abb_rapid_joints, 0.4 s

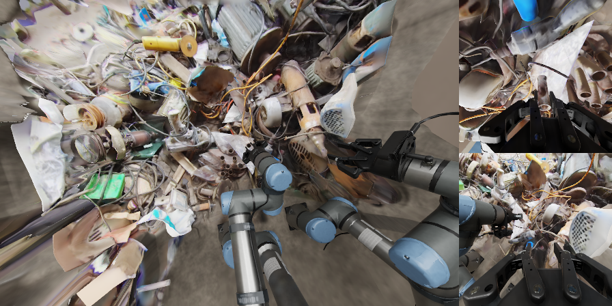R joints -71 -56 -108 -76 98 -14, 369 -184 447, 42 29 -86, 57 -82 0, 50. L joints -97 -81 -130 -32 93 140, 463 38 192, 45 0 -89, -49 84 -24, 27. Camera 401 223 923, 7 -11 -99, -21 -97 9
T_ROB_R: MoveAbsJ [-70.8,-56.4,-107.6,-76.5,98.1,-14.2], vmax, fine, tool0;
T_ROB_R: g_MoveTo 49.8;
T_ROB_L: MoveAbsJ [-96.5,-81.1,-130.0,-32.5,93.1,139.9], vmax, fine, tool0;
T_ROB_L: g_MoveTo 26.6;

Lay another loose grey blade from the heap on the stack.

T_ROB_R: g_MoveTo 50.2;
T_ROB_L: MoveAbsJ [-96.3,-83.6,-133.5,-25.8,93.3,139.3], vmax, fine, tool0;
T_ROB_L: g_MoveTo 0.1;
